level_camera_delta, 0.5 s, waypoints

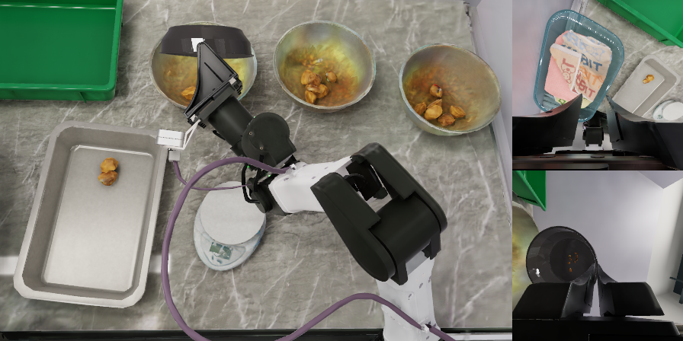R -37 645 449, -70 -22 68, -8 -92 -38, 4. L -429 628 233, -20 87 44, 90 -1 43, 46. Camera 848, 7 93 37, 100 -8 0

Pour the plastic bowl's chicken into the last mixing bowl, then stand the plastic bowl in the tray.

R489491500448506505496 L500500500500500500501
